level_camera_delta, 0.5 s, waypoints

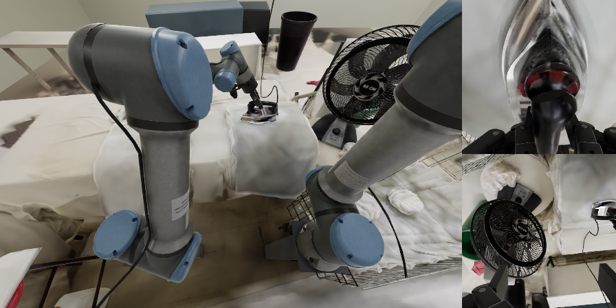R 549 -62 296, -2 88 48, -100 -2 0, 87. L 148 518 672, 51 86 0, -9 5 99, 31. Camera 660, -1 82 57, 100 1 0

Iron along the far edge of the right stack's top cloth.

R500500500500500500501 L464505497499500502470
